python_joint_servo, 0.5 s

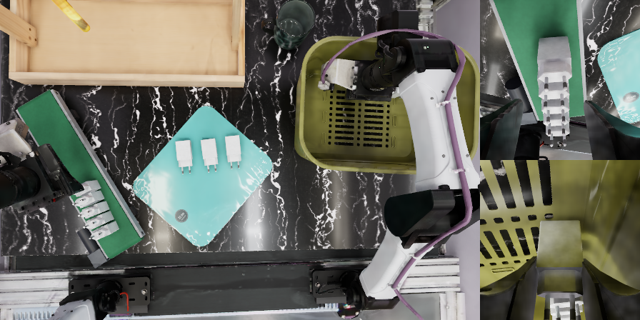R joints 0 141 128 -72 6 -86, 497 -359 68, 10 -9 -99, 99 -7 11, 36. L joints 9 91 78 -71 1 -13, 267 341 156, 12 1 -99, 38 -93 4, 56. Camera 313 0 741, 1 -4 -100, -2 -100 4
right.servo_j([0.001, 2.461, 2.234, -1.256, 0.100, -1.507])
right.gripper.move(0.036)
left.servo_j([0.164, 1.580, 1.357, -1.233, 0.014, -0.232])
left.gripper.move(0.056)

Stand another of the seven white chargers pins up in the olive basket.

right.servo_j([0.003, 2.443, 2.238, -1.264, 0.103, -1.505])
right.gripper.move(0.051)
